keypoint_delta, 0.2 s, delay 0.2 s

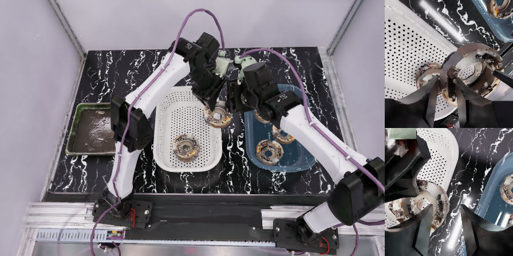R 101 741 496, -37 65 67, 92 17 35, 41. L 27 777 509, 43 90 -2, 65 -32 -69, 26. Camera 973, -4 88 48, 100 4 0

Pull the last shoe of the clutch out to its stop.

R521495451499496500485478513 L448501497484509542513493500
